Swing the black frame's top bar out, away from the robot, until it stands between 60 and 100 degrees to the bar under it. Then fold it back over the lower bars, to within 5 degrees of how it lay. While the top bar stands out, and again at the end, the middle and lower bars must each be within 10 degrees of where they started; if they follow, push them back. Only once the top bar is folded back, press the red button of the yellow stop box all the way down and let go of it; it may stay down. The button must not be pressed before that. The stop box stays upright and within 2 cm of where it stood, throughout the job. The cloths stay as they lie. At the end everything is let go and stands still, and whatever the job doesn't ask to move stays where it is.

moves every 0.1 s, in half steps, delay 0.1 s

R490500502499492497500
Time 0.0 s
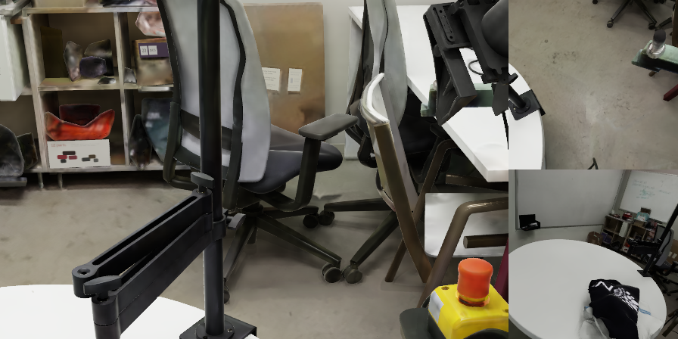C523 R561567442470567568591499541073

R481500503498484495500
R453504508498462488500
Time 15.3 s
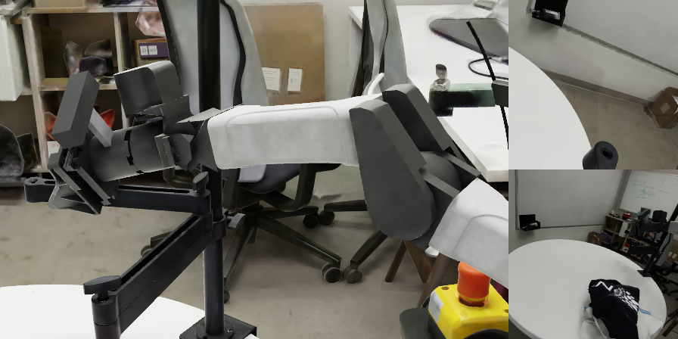C523 R438602465408531523506453588040

R506502518500508504495
R504506510498506504500
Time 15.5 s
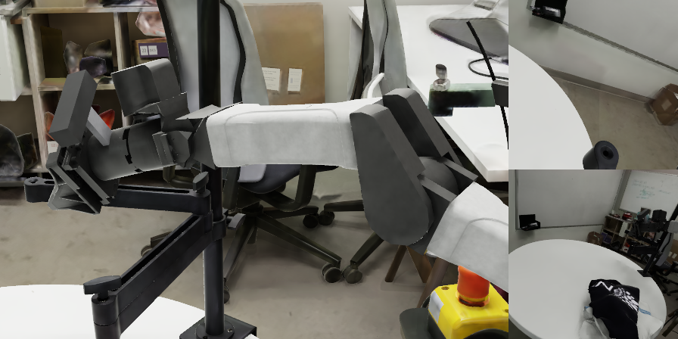C523 R438602466408532524507453588038

R504502510498506504500
R505500509497506501500
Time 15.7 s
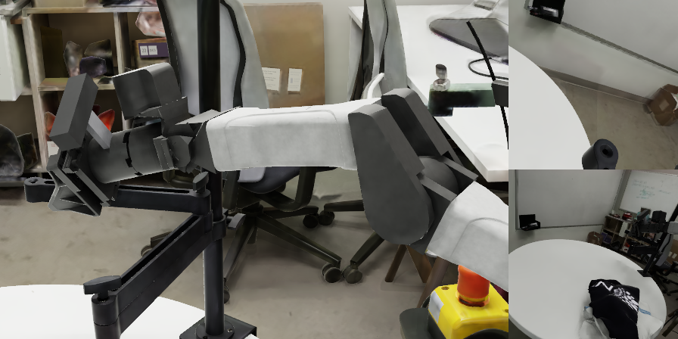C523 R438602466408531525507452588037

R505500509497506501500
R506500507497506501500
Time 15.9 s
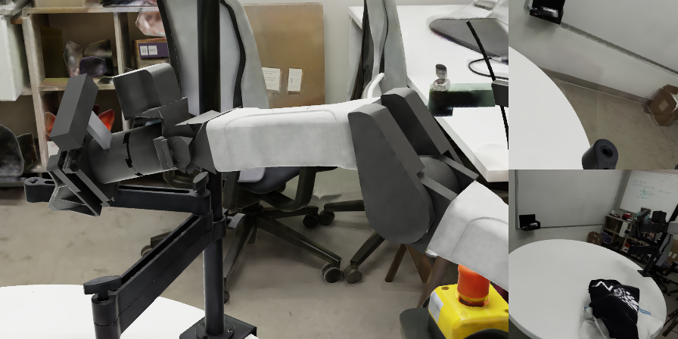C523 R438602466408531525507452588037

R506500507497506501500
R505498509497506501500
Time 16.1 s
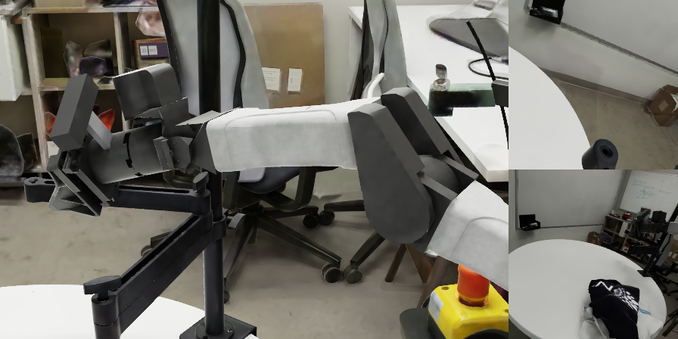C523 R438602466408531525508452587037

R506500507496506500500
R504498506
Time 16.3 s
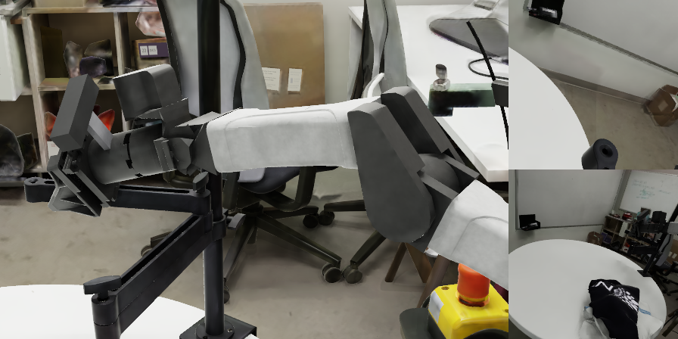C523 R438603466408530525508452588037

R504498506
R504496506
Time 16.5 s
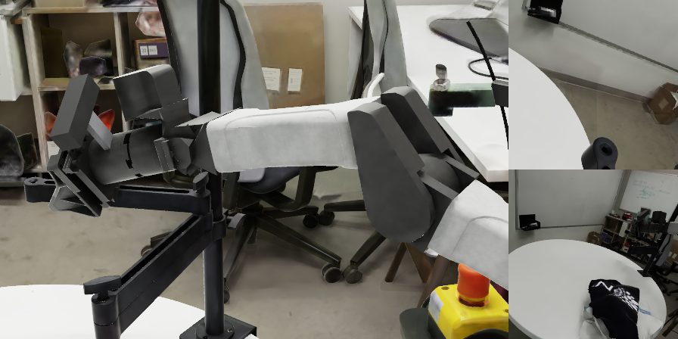C523 R438603466408531526509454588037

R502496505
R502496505
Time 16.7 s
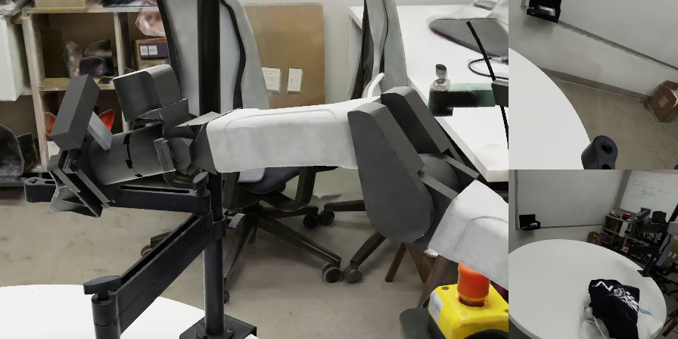C523 R438603466409531526510454588037

R500494504
R500494504
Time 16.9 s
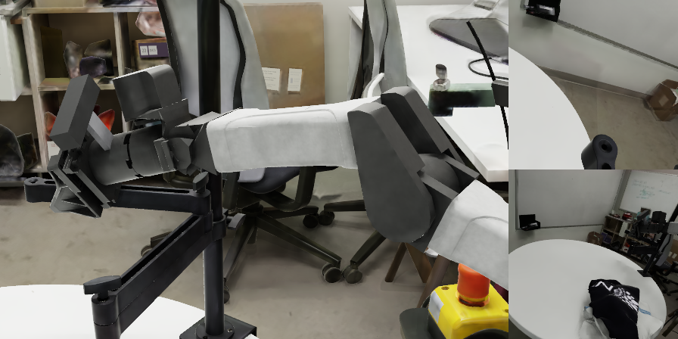C523 R438603466409531526510454588037

R499488502502500501464
R499480502504498502464
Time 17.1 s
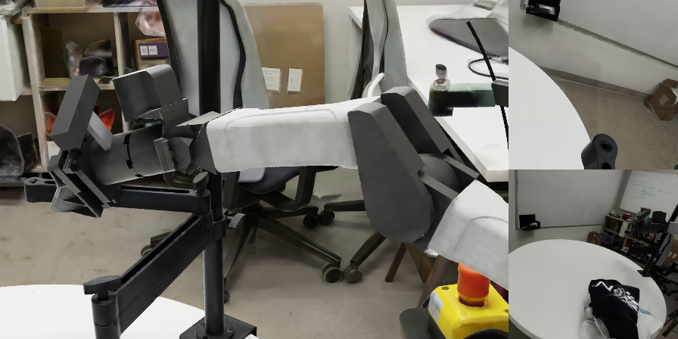C523 R438603467409531527511454588030

R480524415482474492477
R462558340463454484479
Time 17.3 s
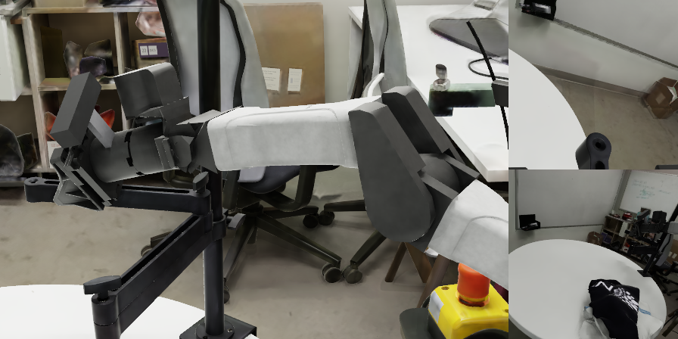C523 R439603468409531528511454588023

R462580262444432474479
R465598185424412463479
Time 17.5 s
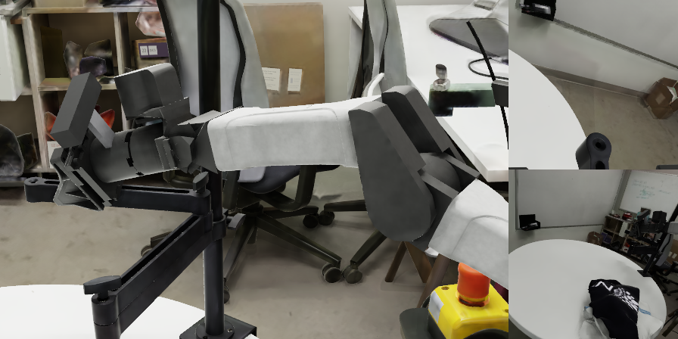C523 R439603467409531528511454588023

R473590182424408463490
R482582186426406464490
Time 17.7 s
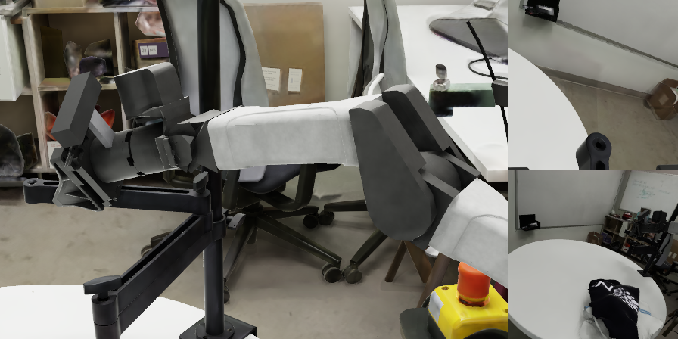C523 R439603466409532526510456589022

R490576187429404463490
R496570187431402464490
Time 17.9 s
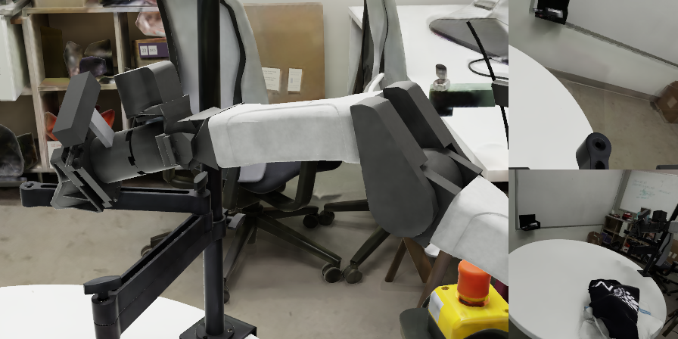C523 R438603464408533521506457590022

R505568187431402462490
R512566186431402462490
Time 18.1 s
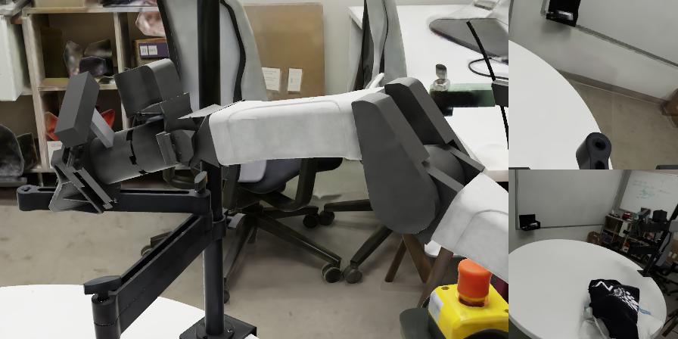C523 R438603461407534516501458591022

R519560186431402462490
R526554189431402462490
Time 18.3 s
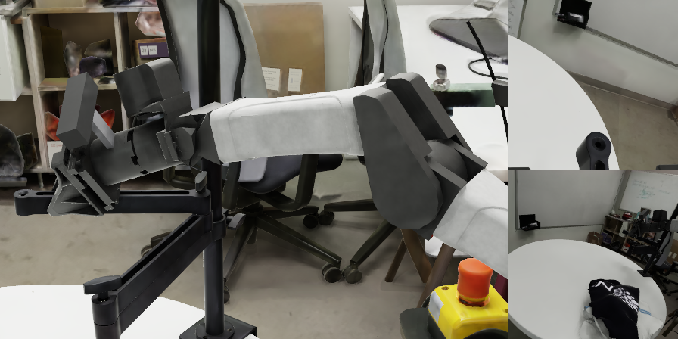C523 R438603458407535511495458591022

R533548192431402462490
R539540195431402462490
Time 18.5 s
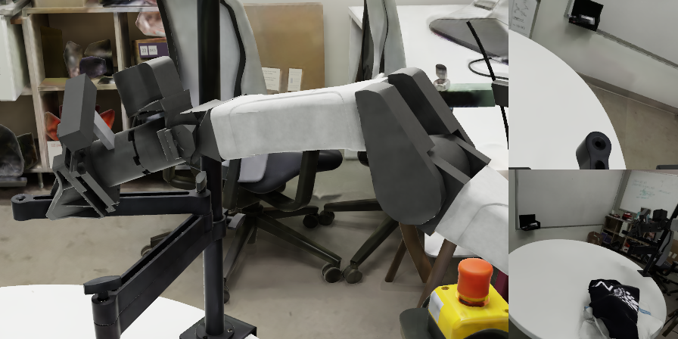C523 R439603455407537506489458590021

R546530200432404465490
R551520207434404467490
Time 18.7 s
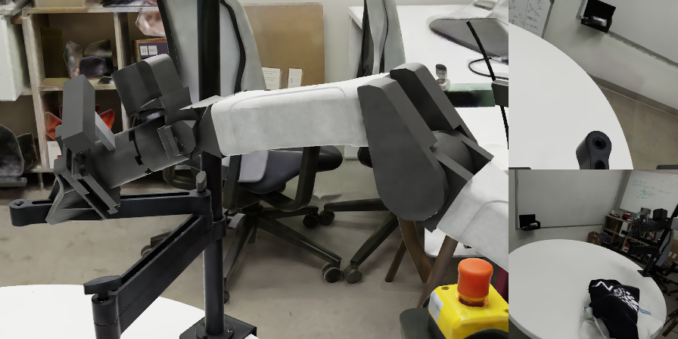C523 R439603452408539501483458589021

R556514206434404467490
R561508209433406469490
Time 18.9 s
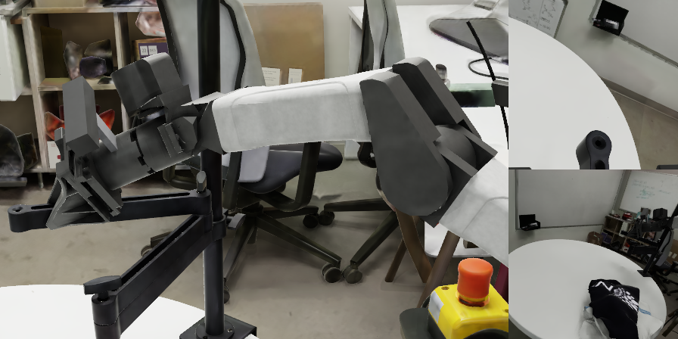C523 R440603449409540495477458588021

R565498215435408470490
R571490222434410472490
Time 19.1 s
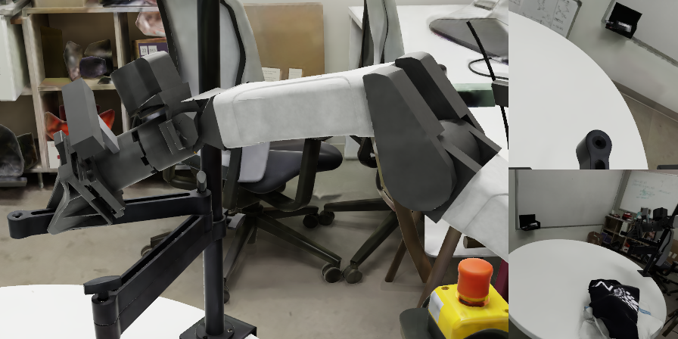C523 R441603445410542489470458586021

R576480226433412474490
R578470231434414476490
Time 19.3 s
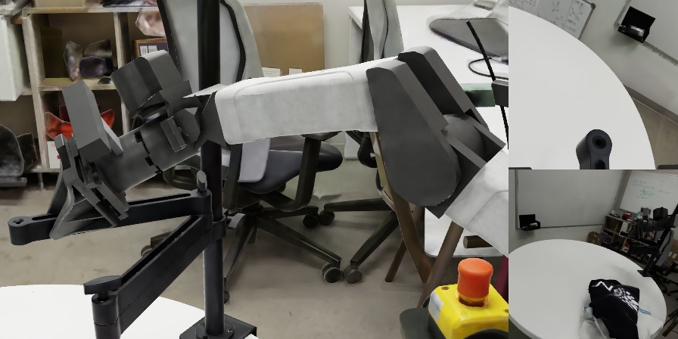C523 R443603442412544484464458584021

R581458239436416477490
R585446245437418480490
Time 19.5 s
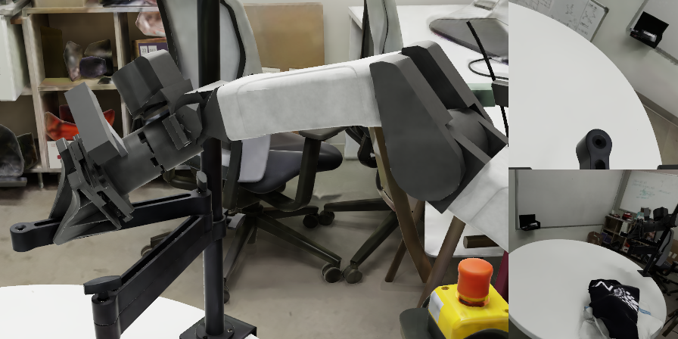C523 R444603439413545478458458581021

R588436253437420480490
R590426258438424482490
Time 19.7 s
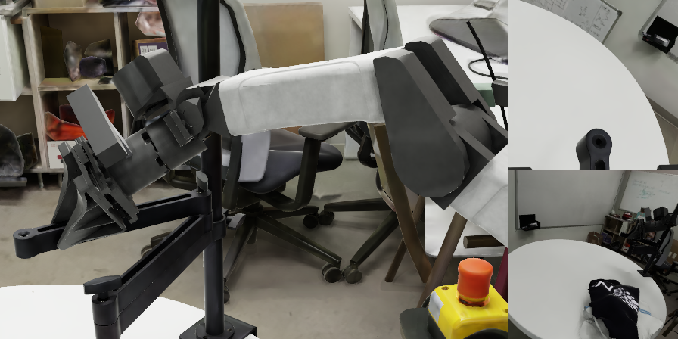C523 R446603436416547473452458577021

R592412265438426487490
R595400273439428489490
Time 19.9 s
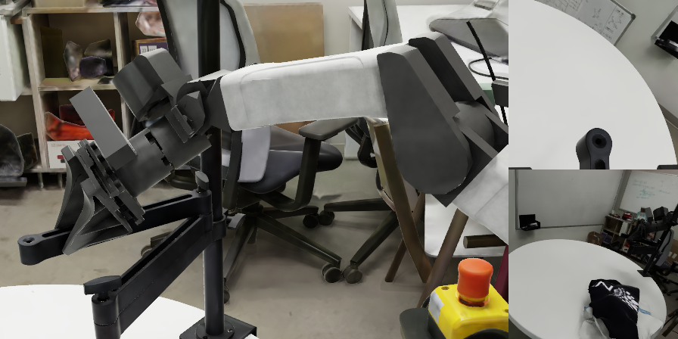C523 R448603433419549467446459573021

R500500500500500500490
R500500500500500500490
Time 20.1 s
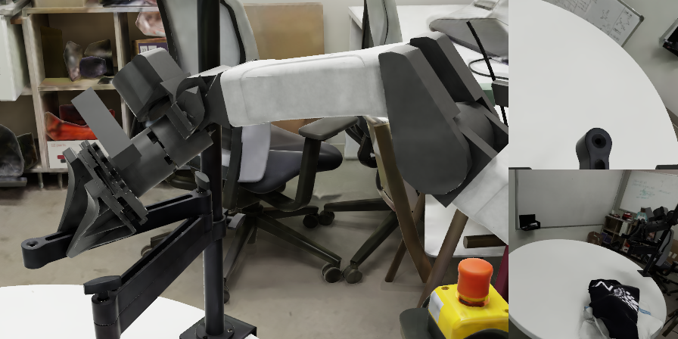C523 R449603432421550465443459571021

R490504502
R492504499
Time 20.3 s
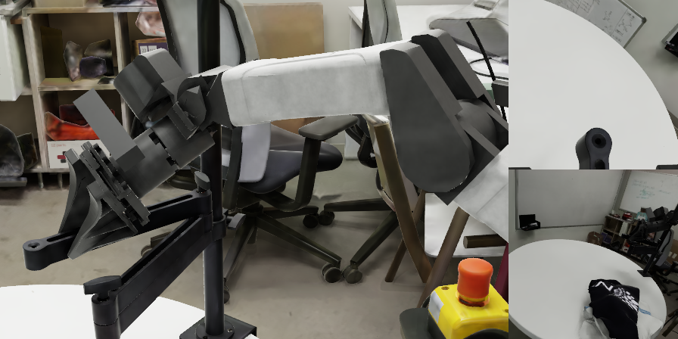C523 R449603431421550465442459571021

R492504499
R492504499
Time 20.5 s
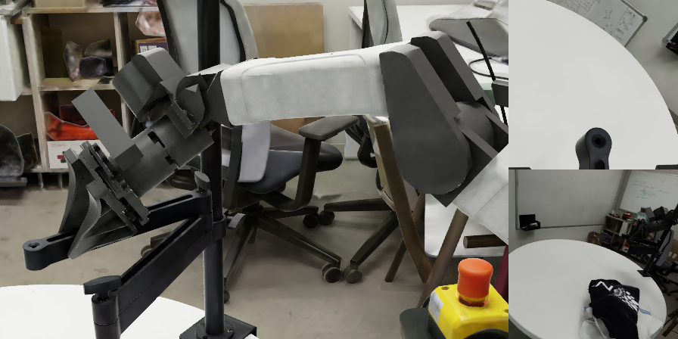C523 R449603431421550465442460571021

R492504499
R502486444482488501490
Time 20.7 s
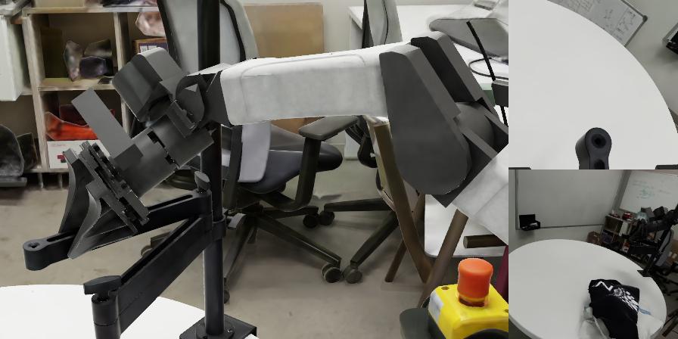C523 R449603431421550465442460571021

R510466391468476499490
R529444341448464495490
R548420292429450489490
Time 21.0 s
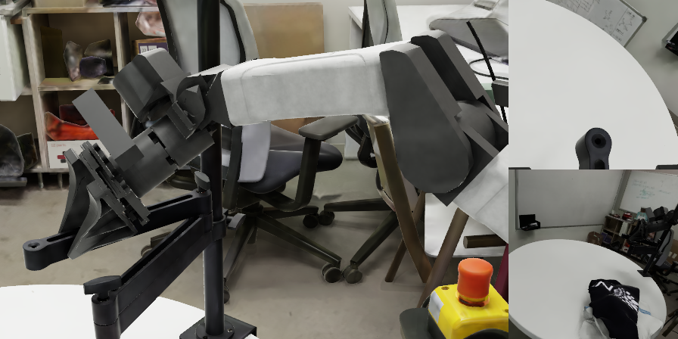C523 R449603431421550465443459571021

R556410291430446490490
R565402291432444491490
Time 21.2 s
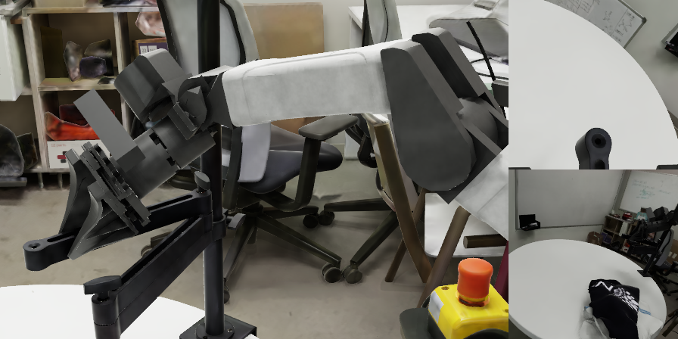C523 R450603431421550464442459570021

R572390291435442494490
R578378296436442497490
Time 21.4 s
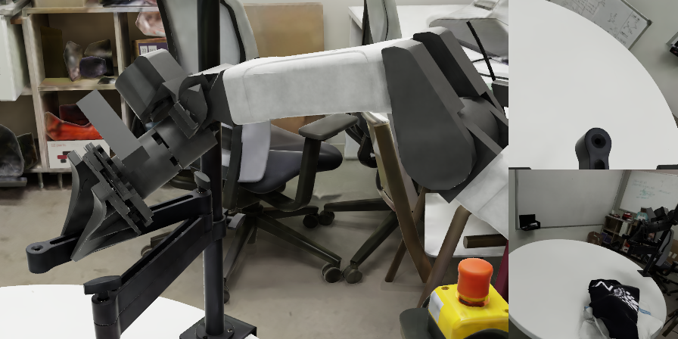C523 R451603430422550462440459569021

R583368301440442498490
R588360305442444499490
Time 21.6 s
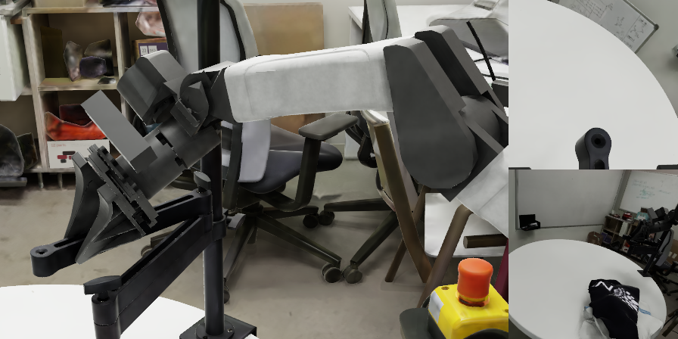C523 R452603428424550458437459566021

R592354304442446499490
R597350304441446496490
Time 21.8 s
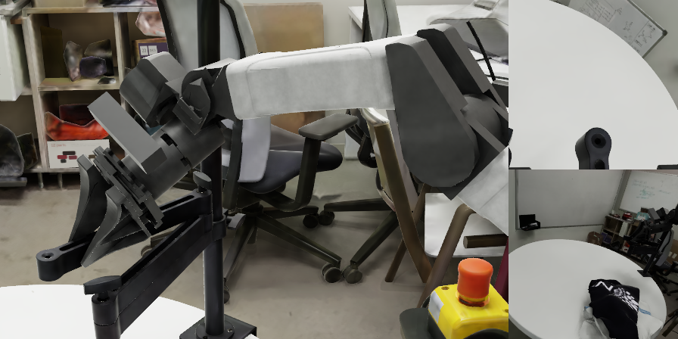C523 R454603426427551455433459562021

R607356330447456492490
R618362357451464488490
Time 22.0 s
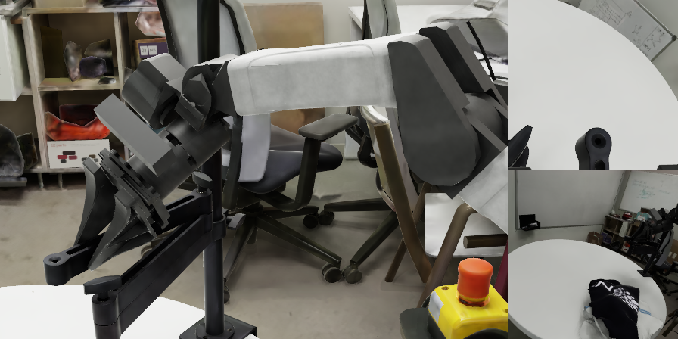C523 R456603424430552452430459558021

R500500500500500500490
R500500500500500500490
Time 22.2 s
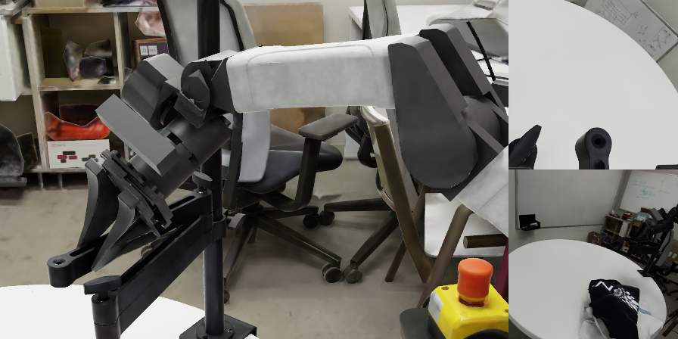C523 R457603424431553450428459556021

R490494493
R493492491
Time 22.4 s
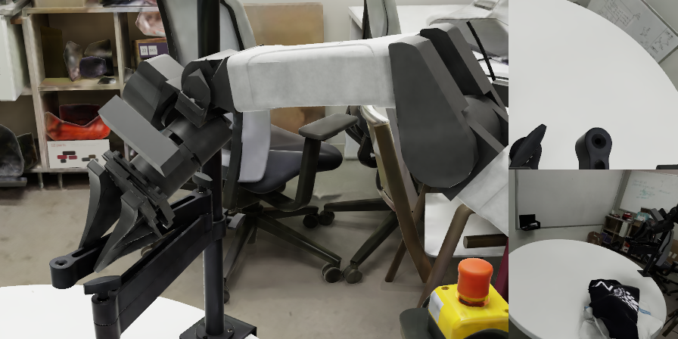C523 R458603423432553450427459555021

R505452448484496502490
R517412403471486503490
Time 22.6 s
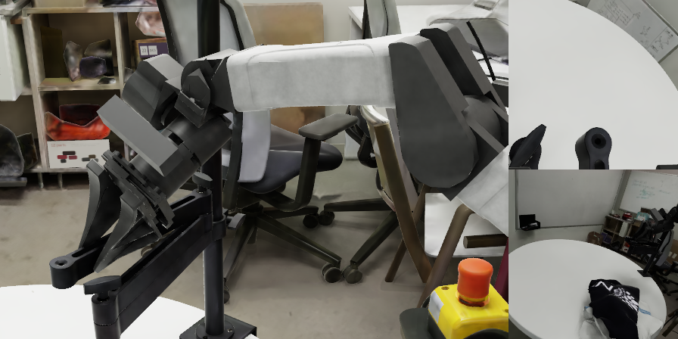C523 R458603423432553450427459555021

R539374362454478502490
R561334322433470500490
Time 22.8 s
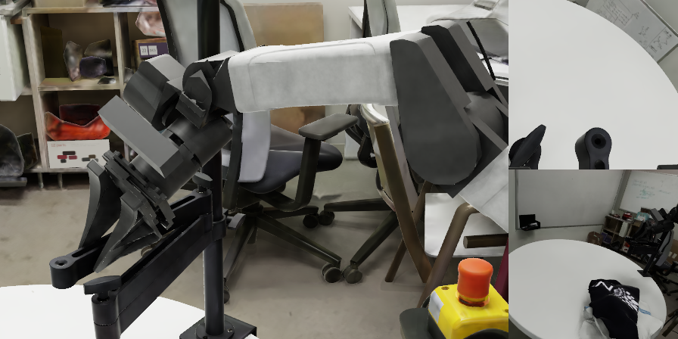C523 R458603423431553451428458556021

R580340338440472494490
R595346358447474491490
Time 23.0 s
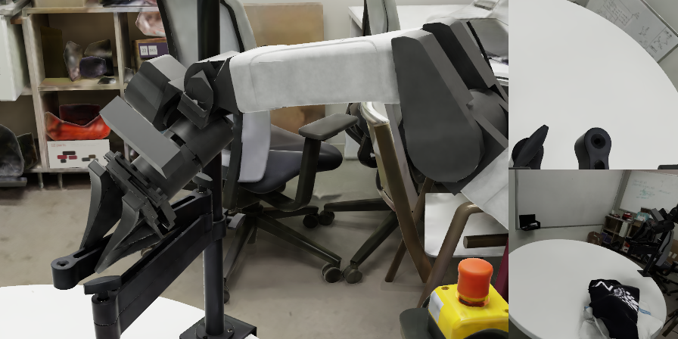C523 R458603423432553450428459555021

R605350366450474490490
R612354376453474489490
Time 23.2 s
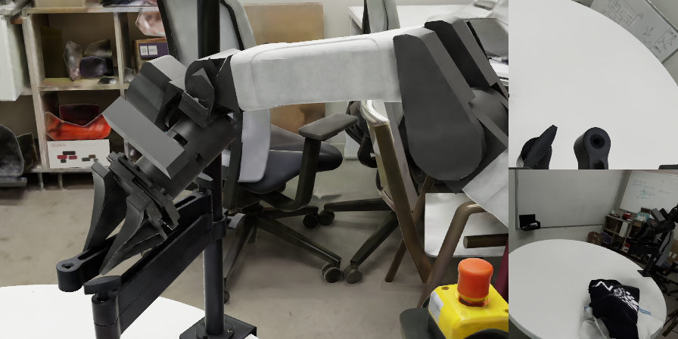C523 R460603422433554449426459554022

R609352377450476490490
R604350379449478491490
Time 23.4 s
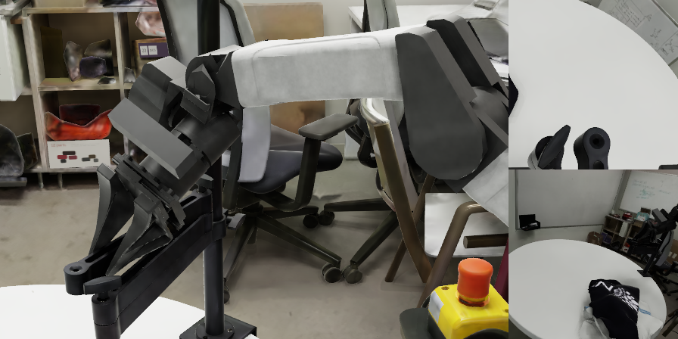C523 R462603421436556447423460550022

R598348383447482492490
R595348384445484492490
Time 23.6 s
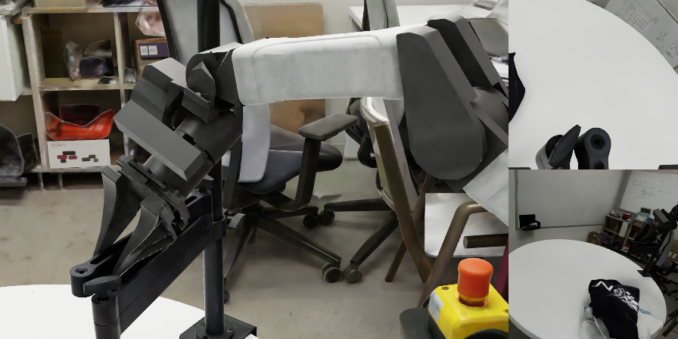C523 R463603420438557446422458546021

R595348384442488488490
R595348384440490487490
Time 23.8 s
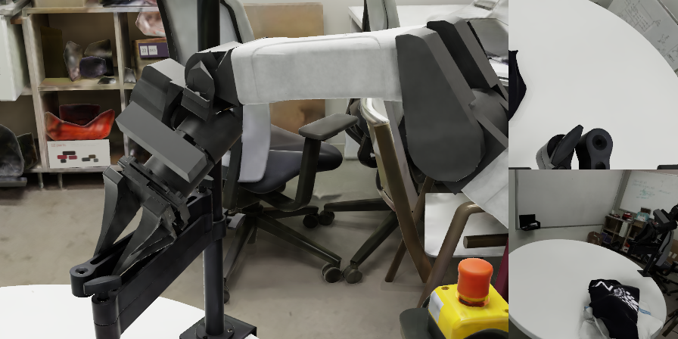C523 R463603420438557446421457544021

R570386412458492491490
R544422438474494495490
R519454465489496500490
R492486492506500502490
R495484491506500502490
R496482490
R495482491
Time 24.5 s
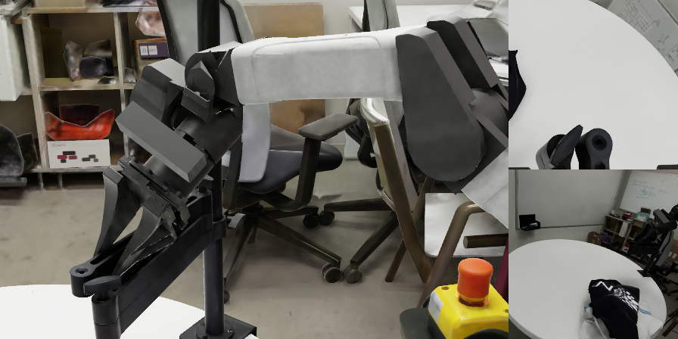C523 R463603420438557446421457544022

R496482490
R496482490
